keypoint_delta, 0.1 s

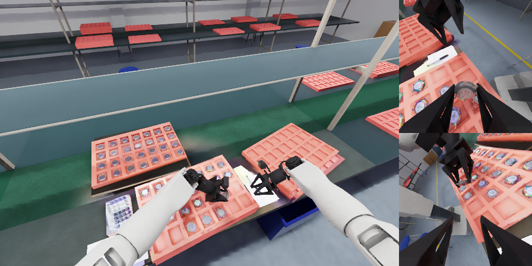R 264 747 434, -83 49 -27, 1 50 87, 55. L 128 767 413, 79 61 -4, -11 7 -99, 43. Base. Camera 948, 1 68 74, 100 -1 0

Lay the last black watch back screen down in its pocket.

R522470518547566498538536495 L529489498462538514459541494 B500500500
